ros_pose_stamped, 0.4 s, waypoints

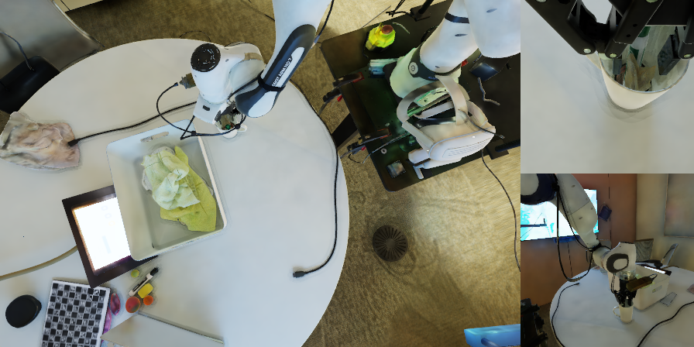R 631 -94 98, 0 0 -100, 100 0 0, 41. Camera 631 281 949, -6 -18 -98, -95 32 0
pose: {position: {x: 0.6310, y: -0.0940, z: 0.0975}, orientation: {x: -0.707, y: -0.707, z: 0.002, w: 0.001}}
gripper: {position: 0.0412}

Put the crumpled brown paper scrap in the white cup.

pose: {position: {x: 0.6253, y: -0.0960, z: 0.1887}, orientation: {x: -0.707, y: -0.707, z: 0.002, w: 0.002}}
gripper: {position: 0.0533}
